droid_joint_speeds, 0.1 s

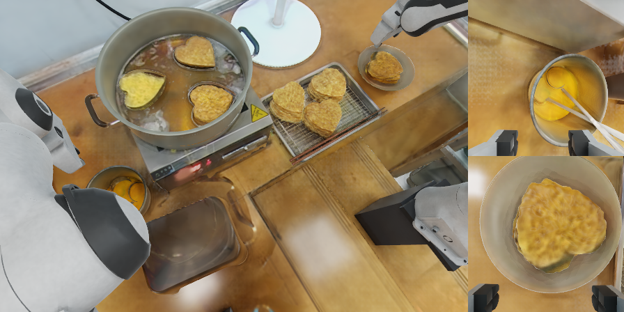R joints -52 47 25 -105 -33 145 -144, 561 -651 143, 0 0 -100, -6 100 0, 76. L joints 1 46 9 -83 -7 108 138, 638 464 227, -34 -6 -94, -93 -15 35, 39. Camera 212 206 928, 28 -16 -95, -50 -87 0

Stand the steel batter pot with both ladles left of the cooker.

[0.00, 0.00, 0.00, 0.00, 0.00, 0.00, 0.00, 0.00, 0.00, 0.01, 0.00, 0.02, 0.00, -0.01, 0.00, 0.51]
